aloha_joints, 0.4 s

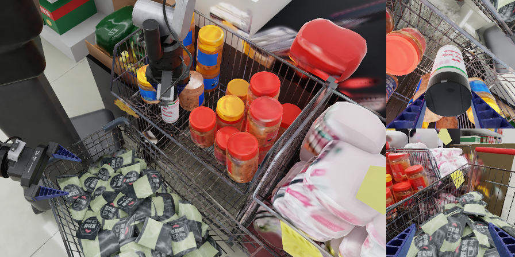R joints -13 -31 66 -89 -27 -23 -100, 265 93 213, 50 87 -4, 87 -50 0, 93. L joints -33 118 -84 -136 64 32 68, 103 416 234, -1 -1 -100, -39 -92 1, 54. Camera 700 262 1001, -50 19 -84, 35 94 1
[-0.575, 2.054, -1.466, -2.367, 1.114, 0.567, 1.185, 0.52, -0.221, -0.544, 1.146, -1.546, -0.467, -0.407, -1.743, 0.90]

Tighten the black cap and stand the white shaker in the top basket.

[-0.465, 1.842, -1.631, -2.119, 0.702, 0.380, 0.874, 0.42, -0.220, -0.543, 1.146, -1.546, -0.466, -0.408, -1.743, 0.90]
